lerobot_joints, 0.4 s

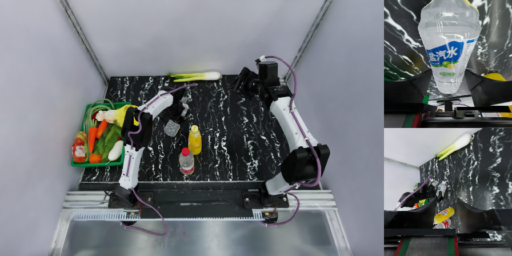R joints 9 89 87 -33 -17 36, 419 -168 281, 73 41 -54, -1 -79 -62, 57. L joints -26 130 108 -61 -1 1, 392 123 35, 11 -4 -99, -43 -90 -1, 88. Camera -176 9 958, 51 2 -86, 0 -100 -2
{"right_j1.pos": 8.5, "right_j2.pos": 88.8, "right_j3.pos": 86.9, "right_j4.pos": -32.9, "right_j5.pos": -17.3, "right_j6.pos": 35.9, "right_grip.pos": 64, "left_j1.pos": -25.7, "left_j2.pos": 130.4, "left_j3.pos": 107.5, "left_j4.pos": -60.9, "left_j5.pos": -0.5, "left_j6.pos": 0.5, "left_grip.pos": 100}

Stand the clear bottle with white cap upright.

{"right_j1.pos": 9.0, "right_j2.pos": 94.6, "right_j3.pos": 94.7, "right_j4.pos": -42.7, "right_j5.pos": -22.8, "right_j6.pos": 44.4, "right_grip.pos": 64, "left_j1.pos": -25.7, "left_j2.pos": 130.8, "left_j3.pos": 105.1, "left_j4.pos": -57.2, "left_j5.pos": -0.6, "left_j6.pos": 0.7, "left_grip.pos": 91}
